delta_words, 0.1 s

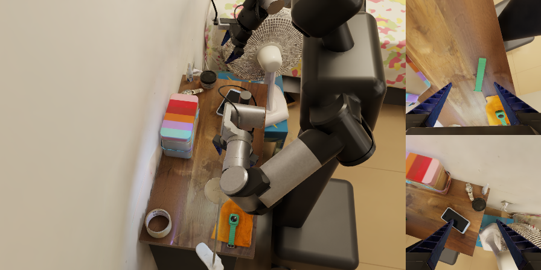R 83 996 1103, -54 84 -7, -12 0 99, 103. L 106 1134 690, 0 100 9, 85 5 -53, 103. Camera 1194, 0 82 58, 100 0 0

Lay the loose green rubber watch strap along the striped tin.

L right 8 down 12 near 18 tipnear 4 cw 5
